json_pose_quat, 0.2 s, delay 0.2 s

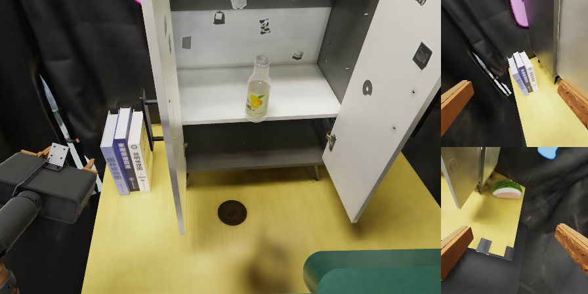R 228 -459 525, 79 -1 -61, 29 -87 39, 72. L 353 438 472, 93 0 -37, -12 -94 -32, 72. Camera -65 163 927, 70 -3 -72, -3 -100 1
{"right": {"position": [0.228, -0.459, 0.525], "rotation": [0.117, 0.868, 0.225, 0.427], "gripper": 0.072}, "left": {"position": [0.353, 0.438, 0.472], "rotation": [0.099, -0.815, 0.143, -0.552], "gripper": 0.072}}

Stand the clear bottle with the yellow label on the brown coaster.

{"right": {"position": [0.246, -0.421, 0.527], "rotation": [0.087, 0.876, 0.213, 0.425], "gripper": 0.071}}
